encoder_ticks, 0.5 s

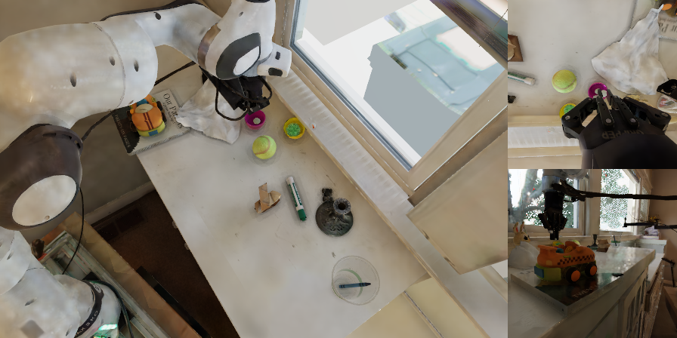R joints 1 15 0 -104 2 120 15, 626 11 79, 0 3 -100, 24 97 3, 17. Camera 203 -356 811, 35 29 -89, 65 -76 1
2055,2216,2046,859,2065,3411,2215,17

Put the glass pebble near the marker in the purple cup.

2066,2244,2041,868,2047,3431,2247,0
